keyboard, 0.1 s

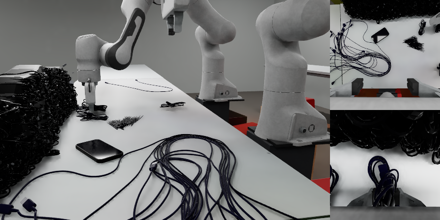R -303 238 1061, -1 100 4, -25 -4 97, 23. L 24 -46 715, 1 100 -3, -14 3 99, 78. Camera 261, 0 23 97, 100 0 0

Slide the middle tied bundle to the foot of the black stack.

R> w1
